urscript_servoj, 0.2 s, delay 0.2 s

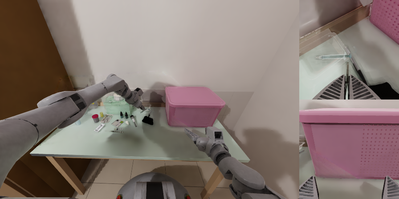R joints -114 0 5 -147 3 -34 3, 331 -256 118, 94 0 -34, 0 -100 0, 118. L joints 4 27 62 -63 -47 57 -21, 598 81 79, 44 -37 -82, -64 -77 0, 5. Base. Camera -119 25 597, 86 0 -50, 0 -100 0
servoj([-1.9825, -0.0057, 0.0948, -2.5735, 0.0482, -0.5915, 0.0560]) # right
rq_move(4) # right
servoj([0.0744, 0.4781, 1.0740, -1.0950, -0.8126, 0.9978, -0.3583]) # left
rq_move(244) # left
set_base([0.000, 0.000, 0.0000])

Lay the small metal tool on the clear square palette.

servoj([0.1946, 0.7035, 0.8611, -1.4463, -0.9865, 1.2035, -0.1502]) # left
rq_move(255) # left
set_base([0.000, 0.000, 0.0002])
